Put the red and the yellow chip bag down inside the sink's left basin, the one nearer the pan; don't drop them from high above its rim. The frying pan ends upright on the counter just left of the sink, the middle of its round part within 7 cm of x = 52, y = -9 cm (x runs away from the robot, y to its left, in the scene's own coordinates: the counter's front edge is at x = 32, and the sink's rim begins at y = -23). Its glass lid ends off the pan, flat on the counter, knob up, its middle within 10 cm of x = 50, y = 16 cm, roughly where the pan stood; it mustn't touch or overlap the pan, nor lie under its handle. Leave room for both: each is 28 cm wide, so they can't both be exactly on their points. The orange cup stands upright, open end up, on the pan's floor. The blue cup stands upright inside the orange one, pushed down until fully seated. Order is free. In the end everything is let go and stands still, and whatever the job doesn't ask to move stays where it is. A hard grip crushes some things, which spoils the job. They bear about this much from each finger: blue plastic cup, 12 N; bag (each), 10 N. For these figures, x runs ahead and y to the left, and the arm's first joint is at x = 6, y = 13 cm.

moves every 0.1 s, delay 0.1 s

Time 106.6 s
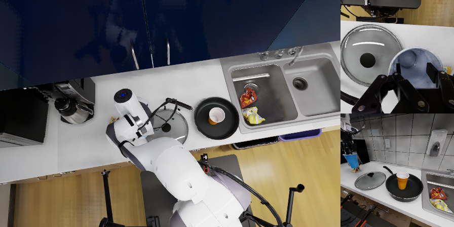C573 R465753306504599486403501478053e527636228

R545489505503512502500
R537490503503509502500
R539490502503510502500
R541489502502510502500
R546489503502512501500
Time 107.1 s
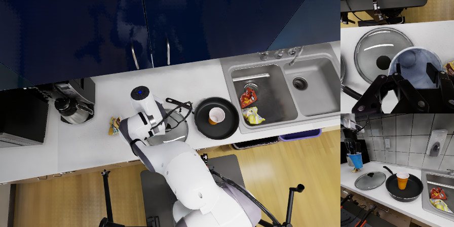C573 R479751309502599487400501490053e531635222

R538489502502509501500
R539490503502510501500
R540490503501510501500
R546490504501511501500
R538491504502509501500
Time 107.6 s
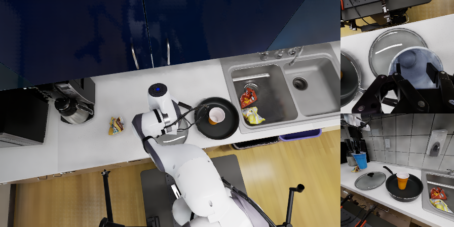C573 R493749311500599486400501504053e533635217

R539491505502509500500
R541492505502510500500
R547491507502511499500
R540493506502509499500
R542493507502509499500
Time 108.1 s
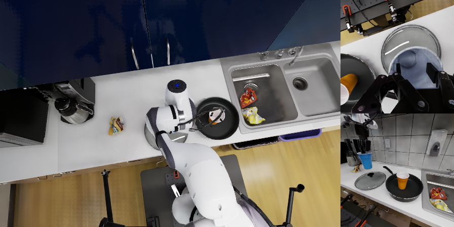C573 R507748314496599485402499518053e535635215

R544494508502509498500
R550494510502510498500
R542494508502508497500
R543494509501509497500
R544494511501509497500
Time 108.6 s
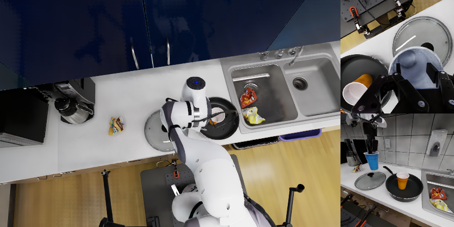C573 R521747317494599486405499530053e536635215

R549494515501511497500
R541495514501509497500
R541496516501509497500
R543498518500510497500
R548499521500511497500
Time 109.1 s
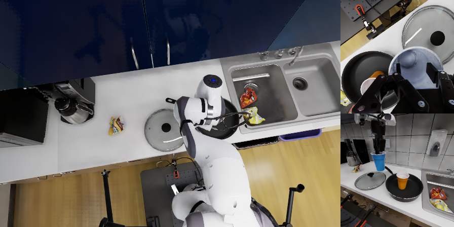C573 R534746320492599487409498541053e537635217

R540499519500509497500
R542501520500510497500
R543501522500510497500
R549501524500512497500
R541501521500510496500
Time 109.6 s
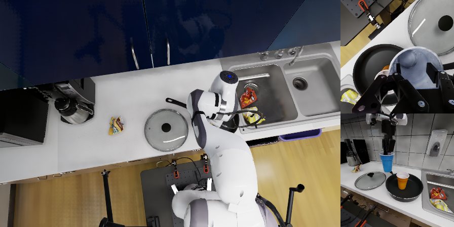C573 R547747325490599488414498551053e538635222

R541502521500510496500
R539502521500510496500
R538501520500510496500
R536501519500509496500
R531501517500508496500
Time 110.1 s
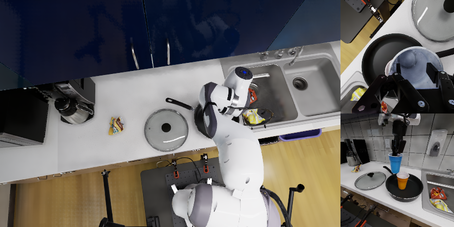C573 R559748330489599489420498560053e540636229

R526502515500507496500
R522503513500506497500
R520503511500505497500
R518503511500504497500
R517503510501504497500
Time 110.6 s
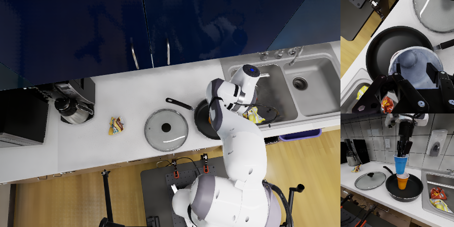C573 R566749333489599488424499565053e542636234

R516502510501504497500
R516502510501504497500
R513501510501504497500
R511501509501503497500
R508501508501503497500
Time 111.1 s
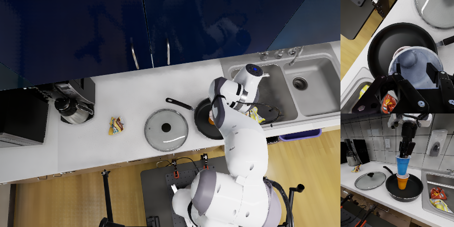C573 R569750334489599488425499567053e542637236

R507500507501503497500
R507500507502503497500
R507499507502502497500
R507499506502502497500
R506500504
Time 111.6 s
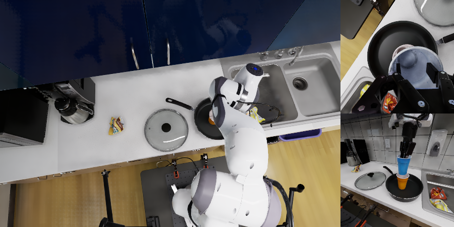C573 R569750335489599489427499568053e542637236

R504501502
R502501501
hold
hold
hold
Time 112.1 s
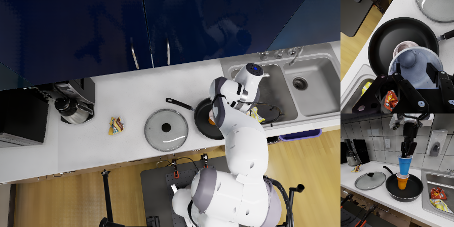C573 R571750336491599490427500569053e542637237

hold
R496511500
R494521501
R494535500
R495544499
R496549498
R496549497
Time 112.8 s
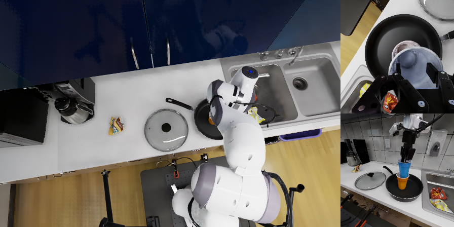C573 R571760337493599490427502568053e543638241

R496535497
R495530498
R494526499501500503500
R494523499501500503500
R493522498501500504500
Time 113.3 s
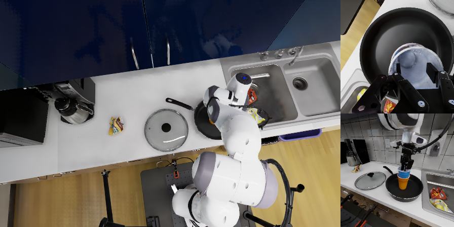C573 R571773336494599489427503568053e544640249

R493520498501500504500
R493517498501500504500
R493512498501499504500
R493510497501499504500
R493510497502499504500
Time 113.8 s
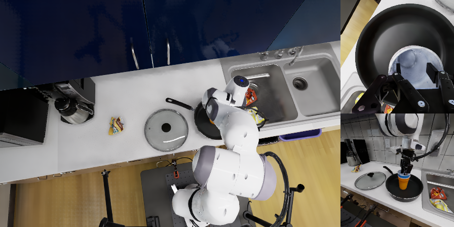C573 R571778336494599488428504569053e544642252

R493510498502499504500
R493511497502499503500
R493509497501499503500
R493507497501499504500
R493506496501499504500
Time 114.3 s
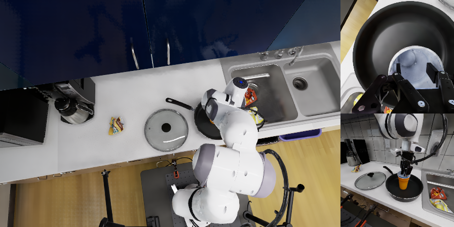C573 R571780336494599489428503569053e544642254

R493506496501499504500
R493506496501499504500
R493506496501499504500
R494505496
R496505496
R498504496
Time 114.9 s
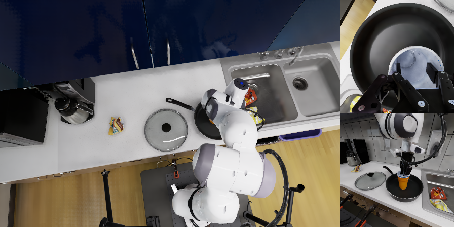C573 R570781336491599490427500568053e544642254

R499503496
R499503496
R500503496
R500503496
R500503496
R500503496
R500503496
R500503496
R500503496
R500503496
R500503496499500500487
R500503496499500500487
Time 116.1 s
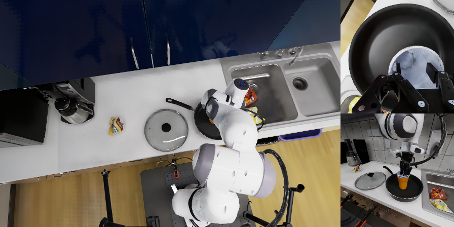C573 R569781336491599490427500568051e545642254

R500502497499500500490
R501498502
R502494504
R502493505
R501494504
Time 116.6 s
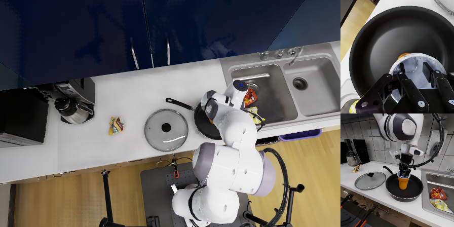C573 R569783335490599489427501568040e545642255

R501494503
R500496501
R500497499
R500486498
R499475498
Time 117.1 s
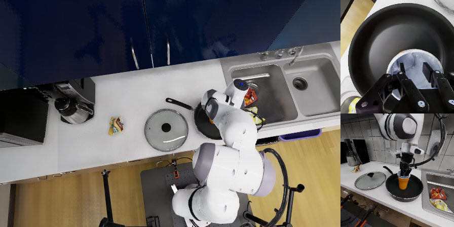C573 R569782336491599490427500568040e544642254

R499457495500500499500
R500444492
R500439482502501495540
R500440472505502492540
R499453465506502491540
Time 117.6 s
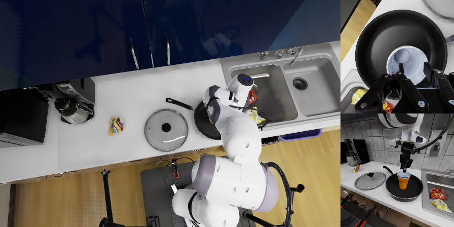C573 R569767337492599493426498567048e543639244

R497466461506502491535
R496482467504502493525
R497493477502502495515
R499500487501501497506
R501504494500501497500
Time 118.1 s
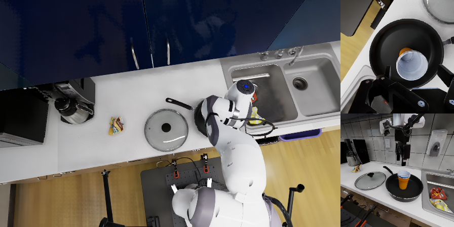C573 R568755328498600500426499567088e540635225

R503505497500501497500
R503504498500501497500
R502504499
R501502500
hold
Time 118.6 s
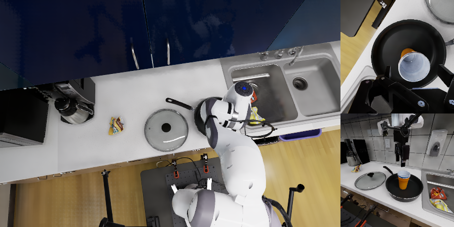C573 R568756327500600499426500568088e540635224

hold
hold
hold
hold
hold
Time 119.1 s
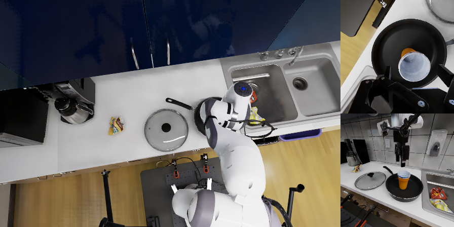C573 R569756327500600500427501568088e540635224

hold
hold
hold
hold
hold
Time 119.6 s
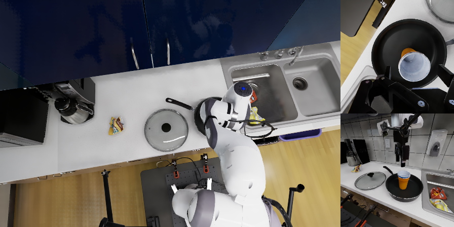C573 R569756327500600500427501568088e540635224

hold
hold
hold
hold
hold
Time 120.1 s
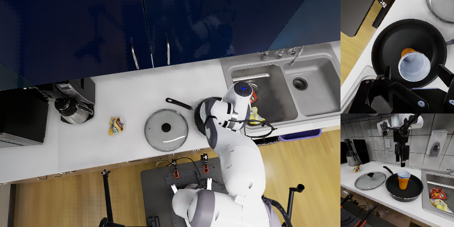C573 R569756327500600500427501568088e540635224

done
